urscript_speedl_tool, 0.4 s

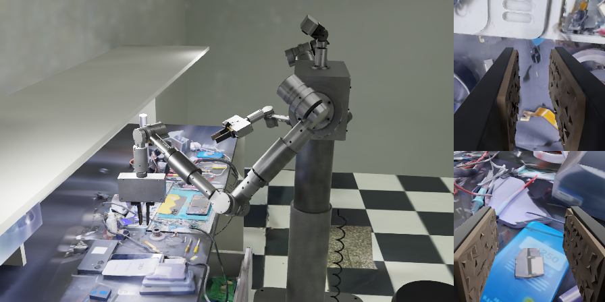R -49 755 2239, -84 35 -42, -45 -1 89, 36. L -275 793 1498, -1 100 1, 100 1 -2, 15. Camera 843, 0 34 94, 100 0 0

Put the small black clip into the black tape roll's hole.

speedl(in_tool([0.000, 0.000, 0.000, 0.00, 0.00, 0.00]), a=5) # right
rq_move(139) # right
speedl(in_tool([-0.003, -0.004, 0.038, -0.01, 0.00, 0.51]), a=5) # left
rq_move(206) # left
